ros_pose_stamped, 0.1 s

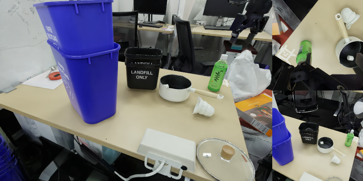R 481 -225 300, 10 3 -99, 32 94 6, 88. Camera 266 496 458, 65 -54 -54, -63 -78 2
pose: {position: {x: 0.4809, y: -0.2248, z: 0.3003}, orientation: {x: 0.166, y: 0.985, z: 0.024, w: 0.048}}
gripper: {position: 0.0881}

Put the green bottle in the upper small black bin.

pose: {position: {x: 0.5074, y: -0.2660, z: 0.2871}, orientation: {x: 0.161, y: 0.985, z: 0.008, w: 0.070}}
